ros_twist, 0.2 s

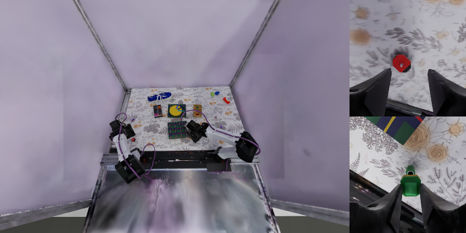R 138 -136 53, 17 18 -97, 71 -71 0, 25. L 169 385 78, 47 9 -88, 44 -89 14, 49. Camera -169 10 958, 50 2 -86, 0 -100 -2

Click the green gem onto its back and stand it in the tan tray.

right_twist: {linear: {x: 0.000, y: 0.000, z: 0.000}, angular: {x: 0.00, y: 0.00, z: 0.00}}
right_gripper: {position: 0.000}
left_twist: {linear: {x: -0.014, y: 0.014, z: -0.012}, angular: {x: 0.05, y: 0.06, z: 0.08}}
left_gripper: {position: 0.050}
